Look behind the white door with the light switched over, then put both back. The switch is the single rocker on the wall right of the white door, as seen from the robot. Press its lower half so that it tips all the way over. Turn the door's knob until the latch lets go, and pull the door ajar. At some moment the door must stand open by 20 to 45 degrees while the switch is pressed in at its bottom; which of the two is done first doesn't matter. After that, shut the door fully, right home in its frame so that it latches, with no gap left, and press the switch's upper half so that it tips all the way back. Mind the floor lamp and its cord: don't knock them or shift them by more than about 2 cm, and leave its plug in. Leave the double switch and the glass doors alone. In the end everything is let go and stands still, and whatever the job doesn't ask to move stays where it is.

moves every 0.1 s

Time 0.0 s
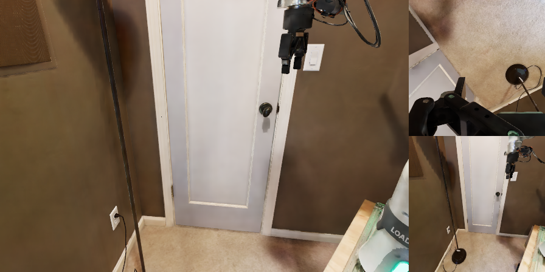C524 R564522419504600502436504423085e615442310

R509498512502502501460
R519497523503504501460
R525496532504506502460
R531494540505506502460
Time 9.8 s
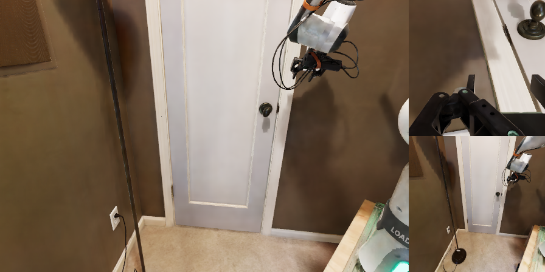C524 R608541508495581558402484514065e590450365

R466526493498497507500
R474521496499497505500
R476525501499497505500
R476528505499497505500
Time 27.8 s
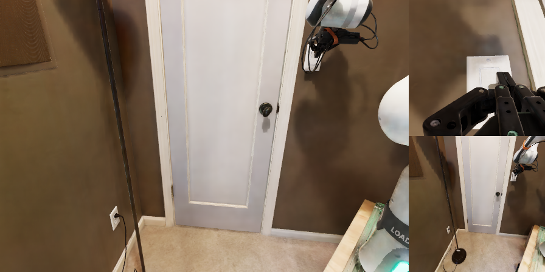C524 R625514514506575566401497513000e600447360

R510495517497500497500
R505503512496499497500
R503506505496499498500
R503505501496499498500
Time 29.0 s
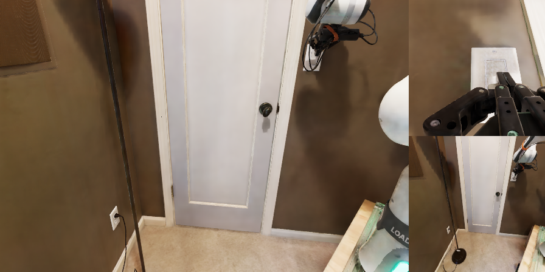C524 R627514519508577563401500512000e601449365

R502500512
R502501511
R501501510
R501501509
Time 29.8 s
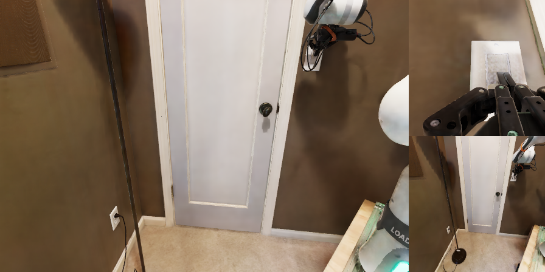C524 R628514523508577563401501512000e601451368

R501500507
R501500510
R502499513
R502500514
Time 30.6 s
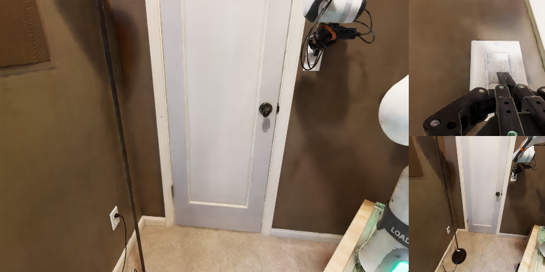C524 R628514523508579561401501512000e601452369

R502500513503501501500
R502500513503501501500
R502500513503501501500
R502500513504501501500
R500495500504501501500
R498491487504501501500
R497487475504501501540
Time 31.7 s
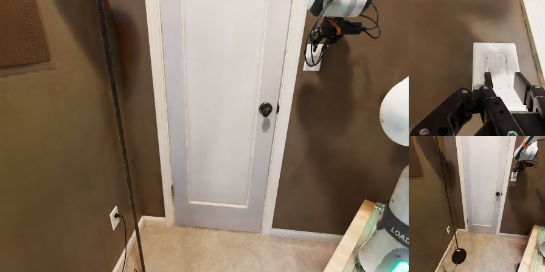C524 R627509517508578562401501512029e600448363

R494493469502501501540
R494495474502501501540
R495496477503501501540
R495496480503501501532
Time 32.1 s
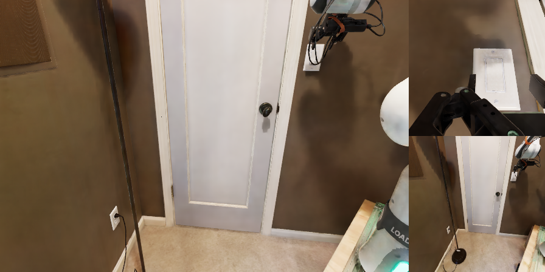C524 R627508511508578562401501511067e600445356

R496496481503502501523
R496496482503502501515
R495495483503502502507
R496496486503501502500
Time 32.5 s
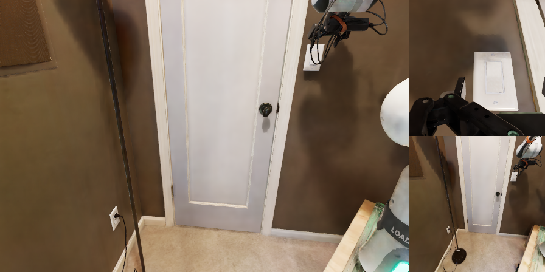C524 R626507508508578561401501511086e600444354

R496497489503501501500
R496498491503501501500
R496498493503501501500
R497498493503501501500
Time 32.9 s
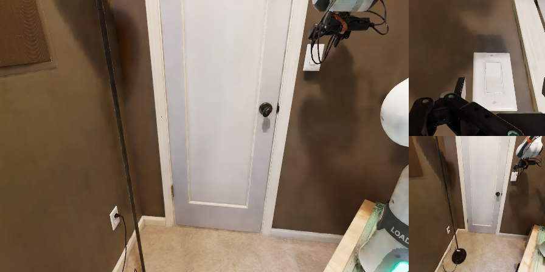C524 R626507507508578562401501511086e600444352

R497498493503501501500
R497498493503501501500
R498499495
R498499497
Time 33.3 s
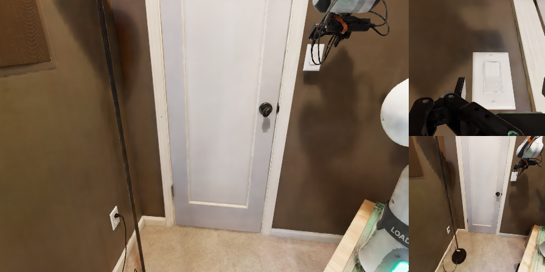C524 R625506505508577563401500512086e600443350

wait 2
R500500502
R501500502
R501500502
R501500502
R501500502
R501500502
R501500502
R501500502
R501500502
R501500502
R501500502
R501500502
R501500502
R501500502
R501500502
R501501502
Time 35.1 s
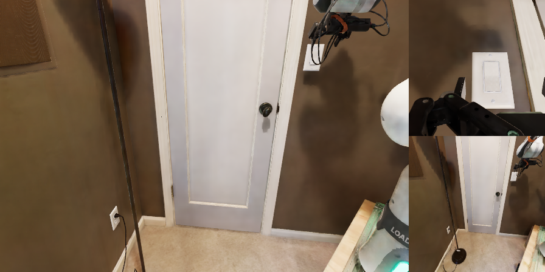C524 R625506505508577564401500512086e600443350

hold
hold
hold
hold
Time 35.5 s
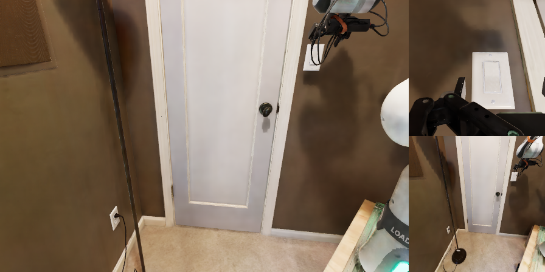C524 R625506505508577564401500512086e600443350

hold
hold
hold
hold
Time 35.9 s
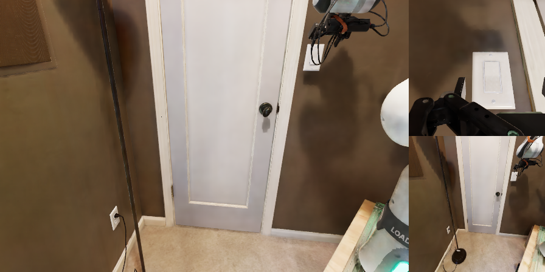C524 R625506505508577564401500512086e600443350

done
